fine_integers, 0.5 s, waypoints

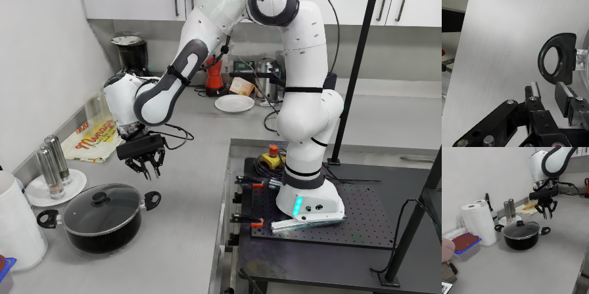R 481 34 187, -21 -1 -98, 92 33 -20, 24. Camera 181 862 844, 8 -84 -54, -100 -9 0
48133,3388,18653,-17189,-24263,1928,2422

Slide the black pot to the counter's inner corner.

46698,5098,12446,-17318,-23976,1899,2335
